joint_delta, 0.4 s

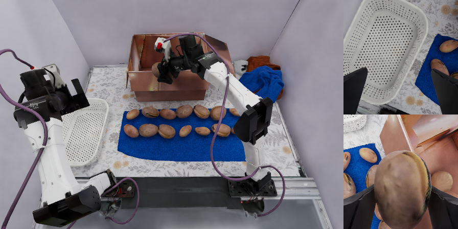R joints 34 122 125 -35 -31 -22, 434 79 273, 31 83 -46, 95 -31 7, 63. L joints 22 64 83 -62 0 0, 249 410 304, 68 29 -68, 39 -92 0, 92. Camera -126 23 852, 51 2 -86, 0 -100 -2

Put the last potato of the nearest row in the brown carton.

R470486531543511533459
